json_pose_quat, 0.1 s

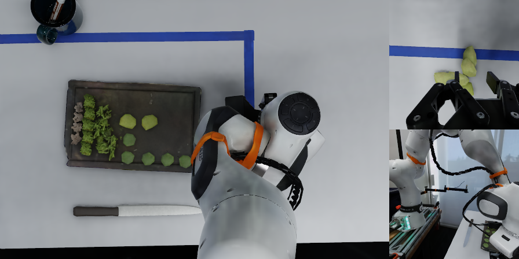R 499 -208 63, 1 0 -100, 100 -10 1, 54. Camera 450 -32 1117, 7 -1 -100, -15 -99 0
{"arm": {"position": [0.499, -0.208, 0.063], "rotation": [0.003, 0.741, 0.672, 0.003], "gripper": 0.054}}

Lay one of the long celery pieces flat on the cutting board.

{"arm": {"position": [0.497, -0.215, 0.060], "rotation": [0.001, 0.777, 0.630, -0.002]}}
